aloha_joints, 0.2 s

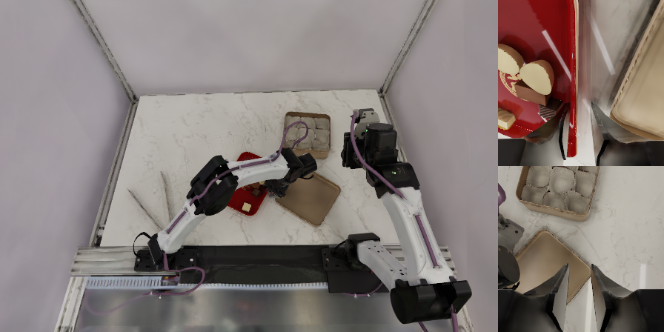R joints 5 50 54 -40 0 0, 267 -275 233, 80 8 -59, 10 -99 0, 24. L joints -61 136 109 -65 -22 -33, 241 -40 20, 30 21 -93, -42 -85 -33, 23. Camera -190 -5 945, 50 4 -86, 0 -100 -4
[-1.061, 2.366, 1.908, -1.142, -0.379, -0.574, 0.26, 0.091, 0.877, 0.950, -0.705, 0.005, 0.006, 0.28]

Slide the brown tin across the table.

[-1.063, 2.359, 1.912, -1.163, -0.376, -0.561, 0.27, 0.091, 0.877, 0.950, -0.705, 0.005, 0.006, 0.27]
